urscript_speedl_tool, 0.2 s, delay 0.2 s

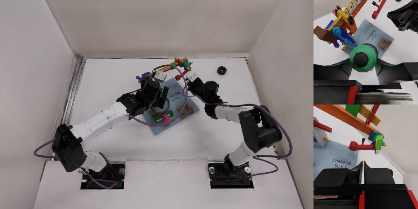R 167 799 607, -50 18 85, 72 -45 52, 2. L -12 745 475, 30 59 75, 92 1 -38, 68. Camera 950, -1 87 50, 100 1 0

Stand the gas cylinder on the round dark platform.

speedl(in_tool([0.000, 0.000, 0.000, 0.00, 0.00, 0.00]), a=5) # right
rq_move(251) # right
speedl(in_tool([-0.025, 0.006, 0.020, 0.00, 0.00, 0.00]), a=5) # left
rq_move(181) # left
